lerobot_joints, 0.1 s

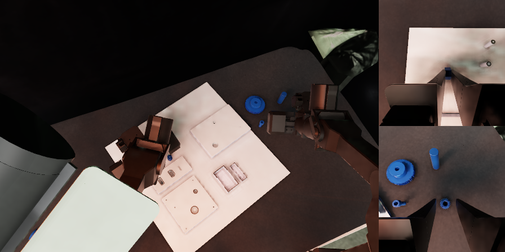R joints -24 98 54 -14 0 0, 367 -411 49, 48 -21 -85, -40 -92 0, 32. L joints -34 125 90 -35 -21 -46, 434 32 31, 46 13 -88, 28 -96 1, 7. Camera 151 -6 778, 39 -14 -91, -36 -93 -1
{"right_j1.pos": -23.6, "right_j2.pos": 98.1, "right_j3.pos": 53.9, "right_j4.pos": -13.9, "right_j5.pos": 0.0, "right_j6.pos": 0.1, "right_grip.pos": 37, "left_j1.pos": -34.0, "left_j2.pos": 124.9, "left_j3.pos": 89.8, "left_j4.pos": -35.3, "left_j5.pos": -21.5, "left_j6.pos": -46.5, "left_grip.pos": 8}

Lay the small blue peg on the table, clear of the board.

{"right_j1.pos": -23.6, "right_j2.pos": 98.1, "right_j3.pos": 53.9, "right_j4.pos": -13.9, "right_j5.pos": 0.0, "right_j6.pos": 0.1, "right_grip.pos": 37, "left_j1.pos": -33.9, "left_j2.pos": 124.7, "left_j3.pos": 90.1, "left_j4.pos": -35.7, "left_j5.pos": -21.5, "left_j6.pos": -46.4, "left_grip.pos": 0}
